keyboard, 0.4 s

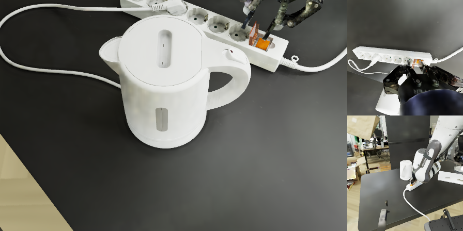R 144 478 406, -29 93 -21, 87 17 -46, 37. Camera 539, 0 90 44, 100 0 0

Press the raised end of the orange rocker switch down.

> d1 f3 w1
